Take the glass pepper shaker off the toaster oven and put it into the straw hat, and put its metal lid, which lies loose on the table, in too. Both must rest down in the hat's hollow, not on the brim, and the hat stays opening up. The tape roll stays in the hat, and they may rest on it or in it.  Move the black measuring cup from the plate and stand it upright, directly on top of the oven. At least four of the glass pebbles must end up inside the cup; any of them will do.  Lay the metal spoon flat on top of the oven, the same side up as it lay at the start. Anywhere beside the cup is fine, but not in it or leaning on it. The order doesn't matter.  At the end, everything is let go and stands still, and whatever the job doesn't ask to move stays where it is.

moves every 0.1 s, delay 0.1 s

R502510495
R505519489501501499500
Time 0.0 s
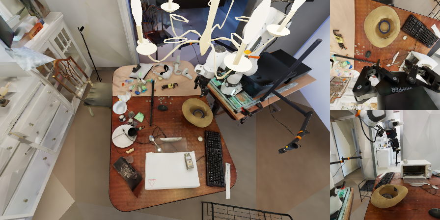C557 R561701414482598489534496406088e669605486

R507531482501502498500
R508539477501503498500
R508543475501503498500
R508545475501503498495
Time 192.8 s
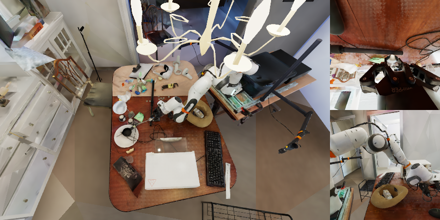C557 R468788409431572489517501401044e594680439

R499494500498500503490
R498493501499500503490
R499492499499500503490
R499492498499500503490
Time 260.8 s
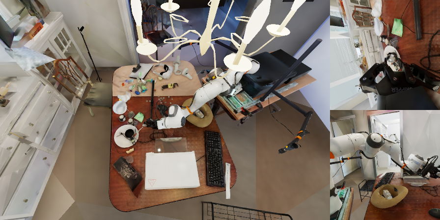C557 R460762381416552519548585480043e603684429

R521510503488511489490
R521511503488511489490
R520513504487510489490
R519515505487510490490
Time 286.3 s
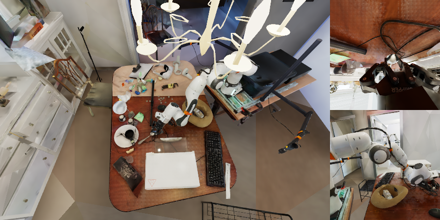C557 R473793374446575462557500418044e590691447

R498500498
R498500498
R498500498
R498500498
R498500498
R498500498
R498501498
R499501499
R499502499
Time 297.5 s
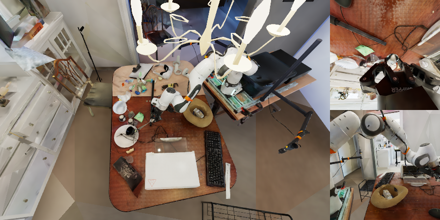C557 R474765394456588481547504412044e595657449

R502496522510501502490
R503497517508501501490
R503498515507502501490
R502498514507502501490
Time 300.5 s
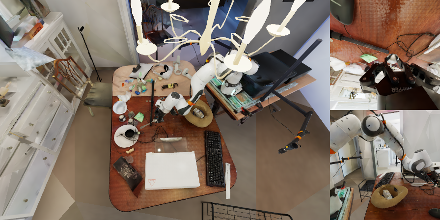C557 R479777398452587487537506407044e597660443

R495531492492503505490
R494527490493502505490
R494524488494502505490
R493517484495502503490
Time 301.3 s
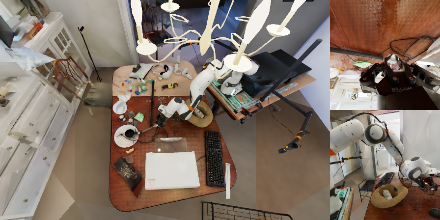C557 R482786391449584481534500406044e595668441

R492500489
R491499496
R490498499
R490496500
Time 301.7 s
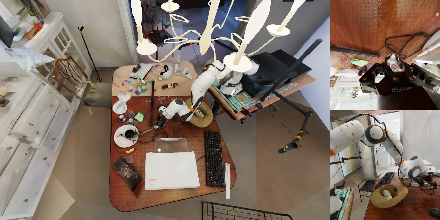C557 R482785387447583481534500406044e597668439

R490494500
R492493499
R493492498
R494494495
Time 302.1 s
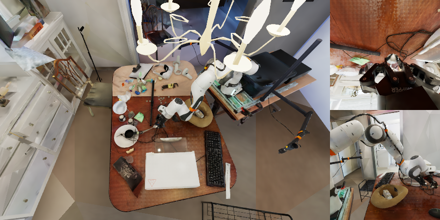C557 R481783388447582481534500406044e597668439

R494495492
R495498490
R495499488
R495501488
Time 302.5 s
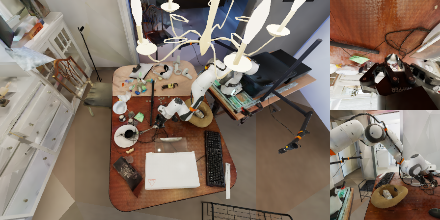C557 R480781386447582481534500406044e597667439

R494502487
R494504487
R493506487
R493509488
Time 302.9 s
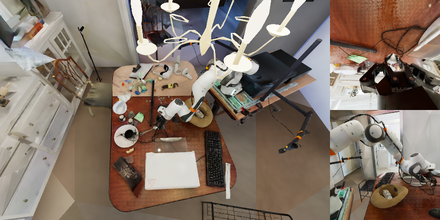C557 R481780382447583481534500406044e598667437

R492513490
R493515492
R493517494
R493517496
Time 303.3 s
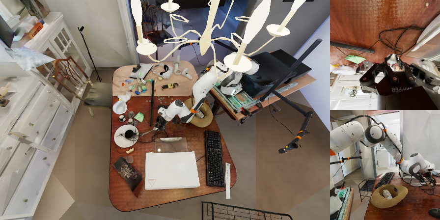C557 R481781380448583481534500406044e599669436

R493517496
R493518497
R492518497
R493515503500500501490
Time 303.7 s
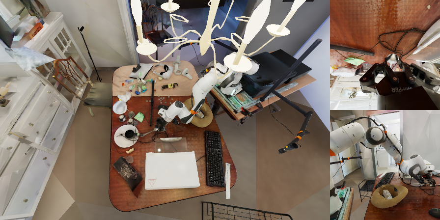C557 R482784380448583482534501406044e599671436

R493511508
R493508512501499501490
R493505514501498502490
R495504514502497502490
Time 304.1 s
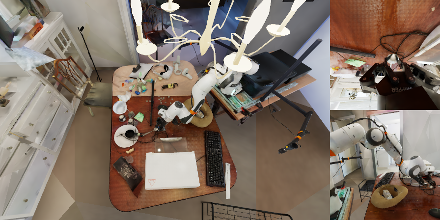C557 R482786382448584483534501406044e598672436

R496504511501498501490
R498503510501498501490
R499501510501497501490
R499501511502497501490
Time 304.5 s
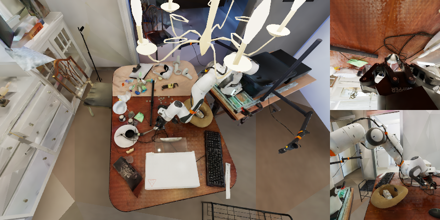C557 R481787385448584484534503406044e598672437

R500500512502497501490
R499499509501497501490
R499499507
R499499505
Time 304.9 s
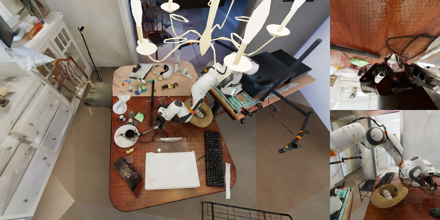C557 R481787387448584484535505407044e598671437

R500500503
hold
hold
hold
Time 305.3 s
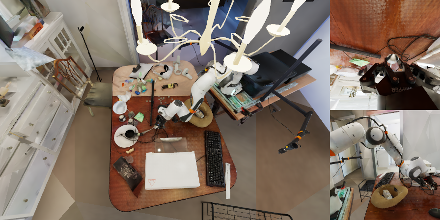C557 R481787388447584484536505407044e597671437

hold
hold
hold
hold
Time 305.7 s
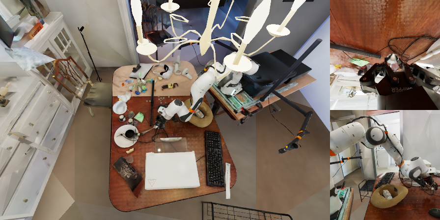C557 R481787389447583483537505407044e597671438

hold
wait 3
R499498505503499500490
R498496510506498500490
R497494516510497500490
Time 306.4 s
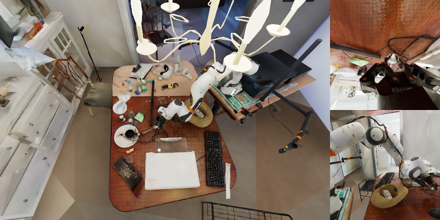C557 R481787389447583483538505408044e597671438

R497492520513496500490
R497490517516494500490
R498489512518492501490
R498488507519491501490
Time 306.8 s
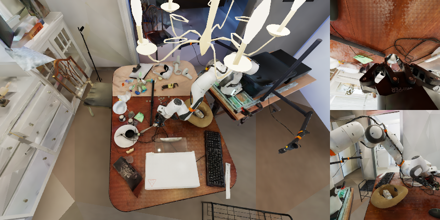C557 R479785393447584490542515411044e598669437

R498488504520490502490
R497488502521490502490
R495487501521489503490
R492487500522489503490
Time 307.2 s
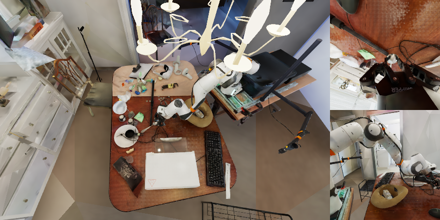C557 R479782395446584500550532420044e602668433

R490486499522489504490
R489486498522489504490
R488487496521488504490
R487489495521488505490
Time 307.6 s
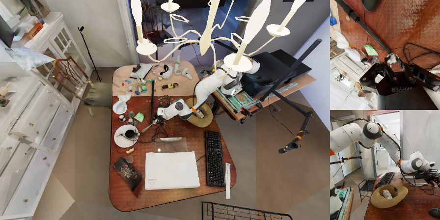C557 R479778397445583510558547433044e605667429

R486490494522488505490
R485490494522488506490
R485490492522487506490
R486489491521488506490
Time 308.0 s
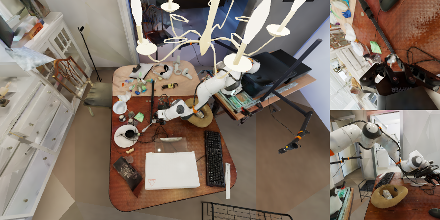C557 R477774398441579519563559451044e608668427

R486489491521488506490
R487491487517490505490
R489492484513492505490
R490495479508495505490
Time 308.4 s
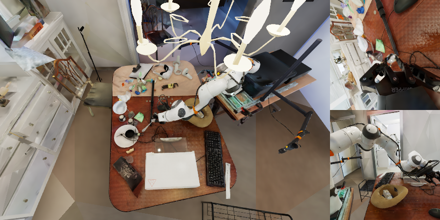C557 R476772398437574525566568468044e609670425

R491497477506496505490
R492499474504497504490
R493500473504497504490
R493500472503497504490
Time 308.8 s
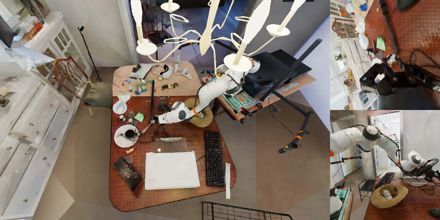C557 R475771395436572526566569472044e610672424

R493501472503496504490
R493502472503496505490
R492503472502496505490
R491503472502496505490
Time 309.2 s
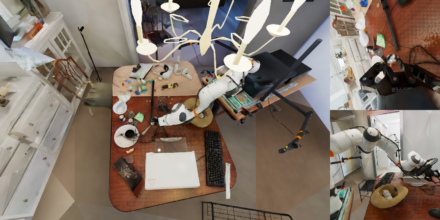C557 R475771390434571525566570474044e610675423

R490503472502496505490
R488502472502497505490
R487502473502497505490
R485503473501497505490
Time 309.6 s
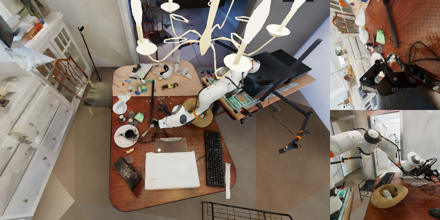C557 R474772385433570523566571476044e609678423

R485504473501496505490
R485505474501496504490
R487505476501496504490
R489505477501496503490
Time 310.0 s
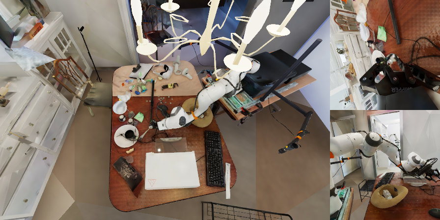C557 R470772382431568522564573477044e607683424

R490505477501497503490
R491505477501497503490
R492506476500496503490
R494506478500496503490
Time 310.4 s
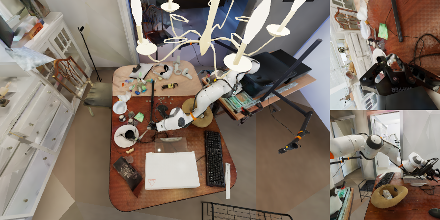C557 R468772380429567522564574478044e605687426

R497506481500497502490
R499505483
R501505484
R501504485
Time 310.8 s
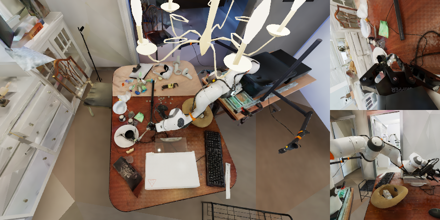C557 R466773378428567521563574479044e604690428

R502504485
R502503485
R500498484
R499494486
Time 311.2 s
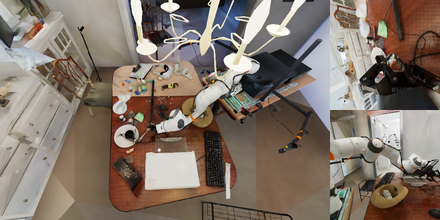C557 R467776378429567521564574480044e603693429

R498491490
R498492495
R499495499
hold
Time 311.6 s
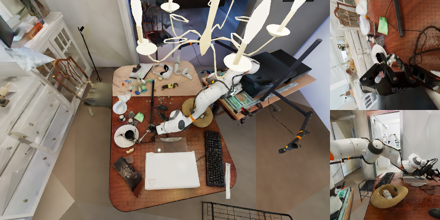C557 R466774374427566519563575480044e603694429

hold
hold
hold
hold
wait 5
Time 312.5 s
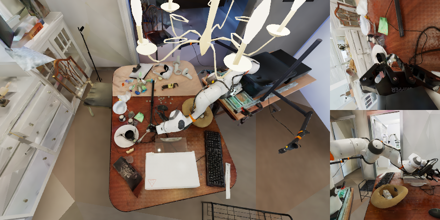C557 R466774375428566520563575480044e603694429

hold
R501498499
R500498499
hold
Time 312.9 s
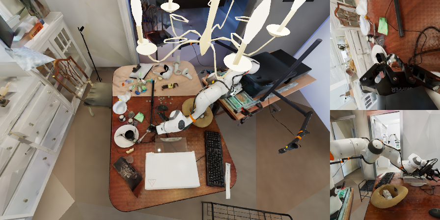C557 R467774375428566520563575480044e603694429

hold
hold
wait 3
R500502499498500501490
R500504498497501502490
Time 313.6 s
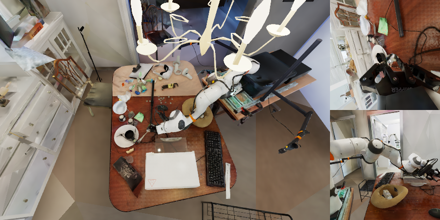C557 R466774375428566520563575480044e603694429

R500507497496502503490
R500507497495502504490
R499508496495502505490
R499510496495502505490
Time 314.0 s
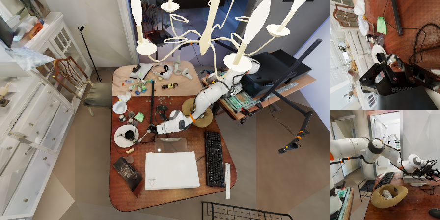C557 R467775374427566518561575475044e604694428

R499511496495502506490
R499512495495501506490
R499511495495501506490
R498511495495501505490
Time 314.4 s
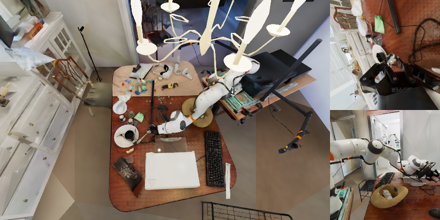C557 R467777373424563516557576469044e604695428

R498508496497500504490
R498506496498500503490
R498504496
R498503496
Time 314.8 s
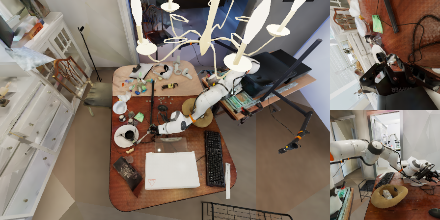C557 R467778373423562515555576465044e605697428

R503504499497500500490
R508506502494501499490
R510509504490502496490
R511509506486503494490e500475497
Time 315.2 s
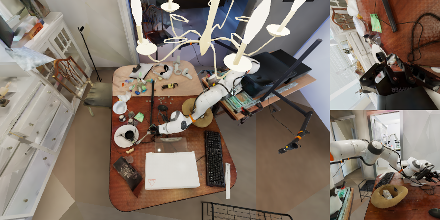C557 R467780372423562513554575462044e605696428

R511508505482505491490e495474502
R510508504480505490490
R509507503479505489490
R508508502478505489490
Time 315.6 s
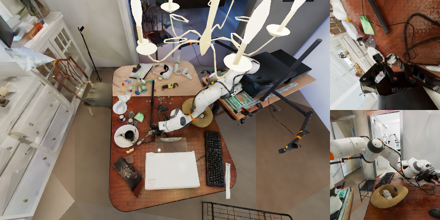C557 R470783373427568504557564449044e604692428

R508509502477505489490
R508509501477505489490
R507509502477505489490
R506508502477505489490
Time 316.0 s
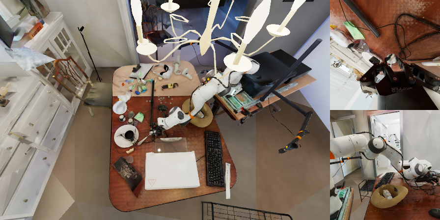C557 R472787373433574491559545433044e600689432

R505506502478504489490
R504505503479504490490
R502501503485503493490
R501501504485503493490
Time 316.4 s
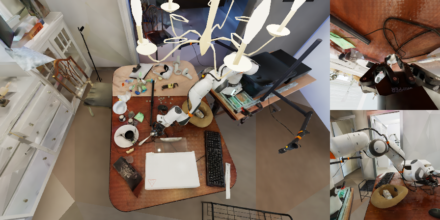C557 R474790372440577477559523423044e595688439

R502502504484503493490
R501501504487503494490
R499501507489502495490
R497501508490502495490
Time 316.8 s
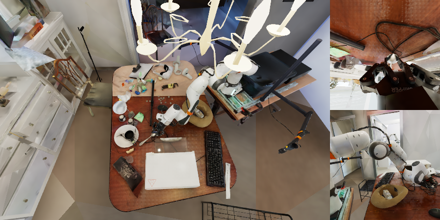C557 R475792371444576467558507419044e591688444

R497501507493502497490
R495501508496501499490
R494501509
R495501508
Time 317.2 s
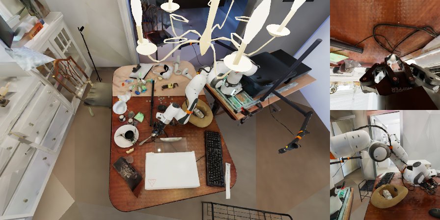C557 R476792371446576463557499418044e589688448

R494501508
R493501509
R493501509
R495501507
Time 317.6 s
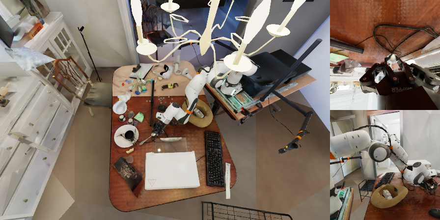C557 R476792372446575462557499418044e589688448

R497501503
hold
R500500497
R500499497
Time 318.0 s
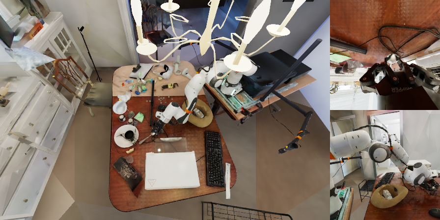C557 R475792374446575462557499418044e589689449

R499499498
hold
hold
R493500496
R488500494
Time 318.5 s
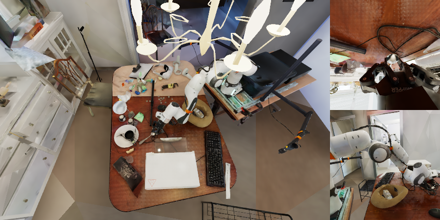C557 R475792373446575462557499418044e589689449

R483502491
R480503490
R480503490
R480503491
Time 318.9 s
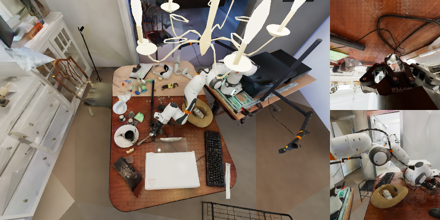C557 R471791371446575462557499418044e589694449

R483503493
R486503494
R490501496
R493499497
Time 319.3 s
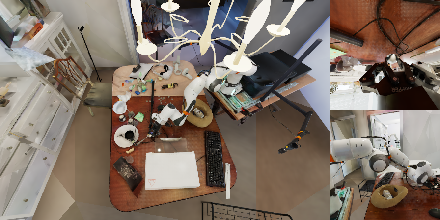C557 R467791369446575462557499418044e591702448

R495497498
R497495499
R498489501
R498484502
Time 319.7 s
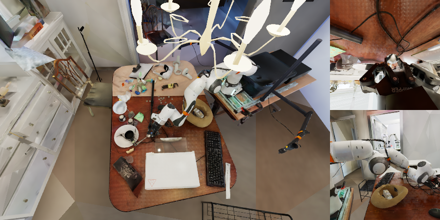C557 R465790368445574462556499417044e592705448

R498482504
R498481506500500498490
R498484508
R499487510500500499490
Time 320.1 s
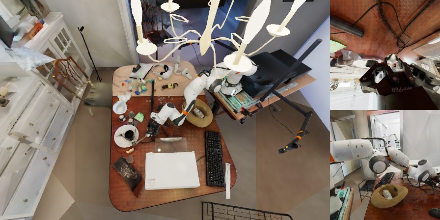C557 R463786368444573461556499417044e591703448

R500488510
R500489510
R500489510500499499490
R500487510
